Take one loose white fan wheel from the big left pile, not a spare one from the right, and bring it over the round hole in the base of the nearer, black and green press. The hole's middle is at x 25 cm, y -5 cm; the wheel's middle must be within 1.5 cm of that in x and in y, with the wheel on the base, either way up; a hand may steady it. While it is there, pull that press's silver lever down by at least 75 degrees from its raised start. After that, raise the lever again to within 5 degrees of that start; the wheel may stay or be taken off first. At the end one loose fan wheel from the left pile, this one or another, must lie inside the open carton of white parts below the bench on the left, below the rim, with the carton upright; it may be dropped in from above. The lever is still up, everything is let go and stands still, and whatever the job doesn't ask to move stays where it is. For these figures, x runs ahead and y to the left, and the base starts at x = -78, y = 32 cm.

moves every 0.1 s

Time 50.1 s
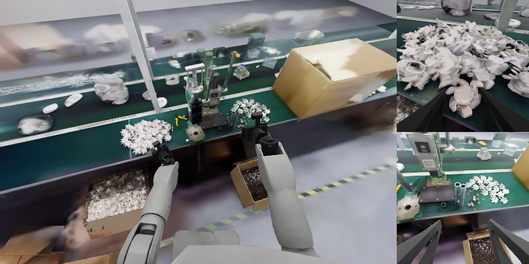C556 R565659368495551586599492511072e572653215 L428721370444537574580501560050e460650233 E500555

L501501500500500500495
L501500500500500500505
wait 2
R491489504502498501500 L504488495
R482478508504497502500 L509476490
R476470511506496502494 L519474492501504500500
R476469512506496502494 L526484493500508500500
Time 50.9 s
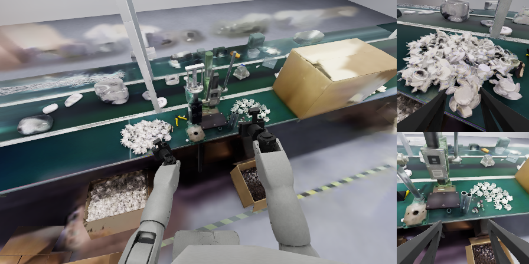C556 R558651371490546588599493514068e570652218 L434712369446536576582499558050e460651227 E500555

R477472511505497502493 L531494498499511500500
R478471511505497502500 L531497503500512500500
R477470510505497503495 L531499506501513501500
R478470510505496502500 L531497508501512501500
R477471511505496502495e498498516 L531496508501512501500
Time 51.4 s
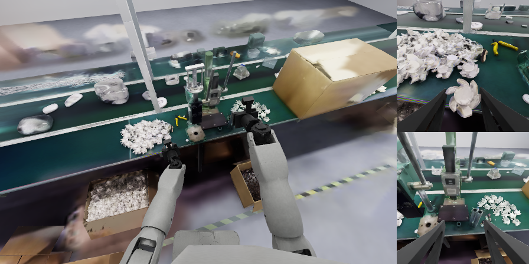C556 R546638376483539591598496520059e567652224 L451712370464537586592499539050e459652223 E500555

R477471511505496502500 L531496508501513500500
R479471511505497502494 L531496508501513501500
R479471511505497502500 L530496508501512501500
R477470511505497503495 L531496509501512501500
R476470511505497503500 L532496510501512500500
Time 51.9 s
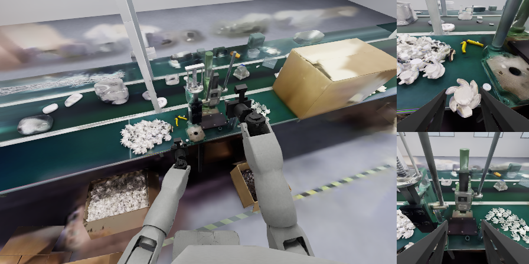C556 R535623381476531592597498526051e564650232 L468711374485535592599499517050e458652224 E500555

R477471511506497502495e501496519 L531497509500512501500
R477471511506497502500e504495520 L531497509500512501500
R490483507503498501500 L517498506501508501500
R495485507503499501500 L515498506501507500500
R491485507503499501500 L517499505500507500500
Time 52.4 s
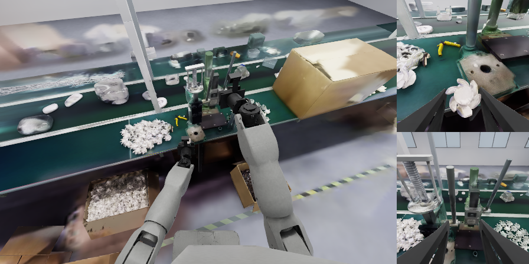C556 R525612385471523593595499530046e563648240 L481711376500535594600499500050e457651227 E500555

R488485507503498501500 L518498505501507501500
R491490505e505497510 L512497504501505501500
R494490504502499501493e508497509 L509497504501504500500
R496493504502500500493 L508499503500504500500
R496493505 L508499503500504501500
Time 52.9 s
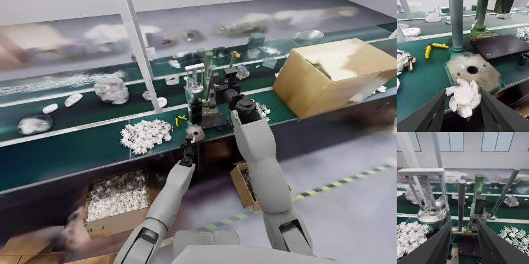C556 R520607386468520592594500533039e564647243 L488710378508535593600499492050e457651229 E500555

R497494504501500500500 L509498503500503501500
R497493503e506498507 L507498503501503500500
R496495503501499500500e508498507 L507499503501503500500
R496495503 L507500502500503500500
R499496504501500500500 L507499502
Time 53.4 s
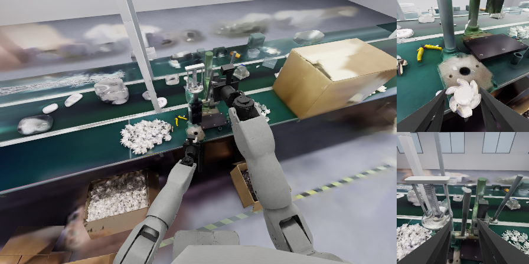C556 R517604387466519592594499534039e565646246 L491710379512535593599499487050e457651231 E500555

R500497503 L504498502500502500500
L503499502
Re506500501 L502499501
Re506500501 L500500500
R503500501
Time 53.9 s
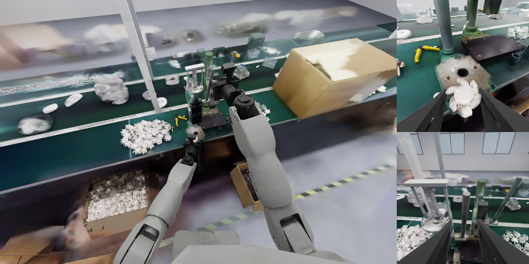C556 R518603388466518592594500534039e566646248 L492710379514535593599499486050e457650232 E500555

hold
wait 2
R497501510 L501502512501500501500
R493503520 L502505524
R494501516 L502501521
R493497513501500500495 L506494522
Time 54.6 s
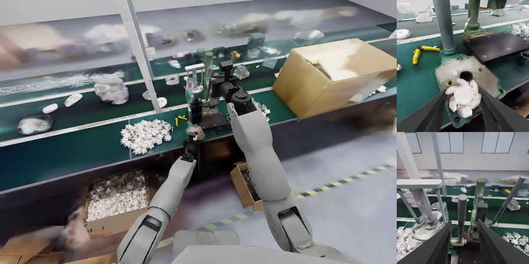C556 R517604394467518593594499534038e565644252 L492712385513535593599501486050e459649238 E500555

R493498513501500500495e502494513 L506497521
R493502515500500500495e503494514 L504504519
R496499509 L504500512
R499498508 L504499511
R499500508 L504500510
